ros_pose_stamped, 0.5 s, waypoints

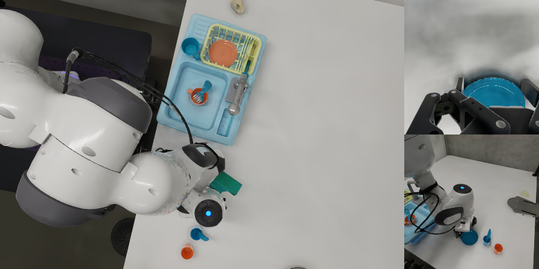R 479 -211 1, 0 0 -100, 91 -41 0, 86. Camera 434 -72 1053, -1 6 -100, 98 20 0
pose: {position: {x: 0.4788, y: -0.2106, z: 0.0008}, orientation: {x: -0.841, y: -0.541, z: 0.000, w: 0.001}}
gripper: {position: 0.0860}

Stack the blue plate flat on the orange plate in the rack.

pose: {position: {x: 0.4706, y: -0.2220, z: 0.0036}, orientation: {x: -0.841, y: -0.541, z: 0.000, w: 0.002}}
gripper: {position: 0.0835}
